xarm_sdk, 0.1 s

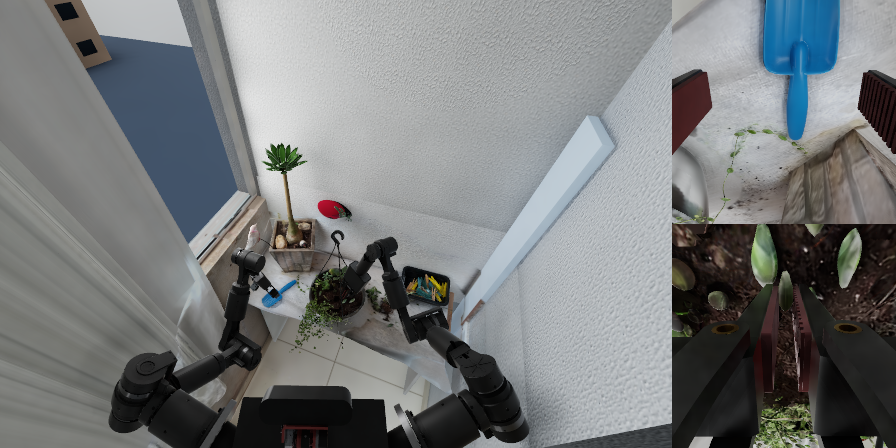R 496 -82 122, 5 26 -96, -75 -62 -21, 8. L 527 252 110, 19 -13 -97, 71 70 5, 84. Camera -128 -46 1254, 68 0 -73, 1 -100 1
right.set_servo_cartesian([496.1, -82.0, 122.1, -168.0, 9.5, -48.3])
right.set_gripper_position(83)
left.set_servo_cartesian([527.0, 251.5, 109.9, 177.2, 13.2, 133.7])
left.set_gripper_position(829)

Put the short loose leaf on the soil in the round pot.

right.set_servo_cartesian([495.8, -81.7, 122.0, -167.9, 9.6, -48.2])
right.set_gripper_position(114)
left.set_servo_cartesian([526.9, 251.7, 109.7, 177.2, 13.2, 133.7])
left.set_gripper_position(850)
